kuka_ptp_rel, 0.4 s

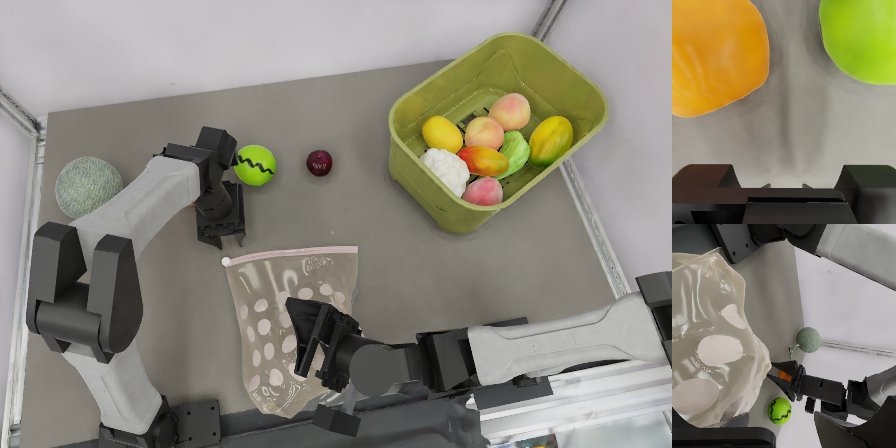R joints 87 70 31 11 24 -78, 127 29 155, 45 78 -43, 21 37 90, 72. L joints -23 116 82 -53 0 -20, 309 155 27, 4 -2 -100, -6 -100 2, 36. Camera -10 10 826, 37 -8 -92, -19 -98 1

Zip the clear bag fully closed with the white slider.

R: PTP_REL {A1 0.11, A2 -0.03, A3 -0.23, A4 0.60, A5 0.20, A6 -0.14}
R: GRIP(73.7)
L: PTP_REL {A1 -0.26, A2 -0.62, A3 -1.44, A4 -0.43, A5 0.31, A6 -0.27}
L: GRIP(36.1)
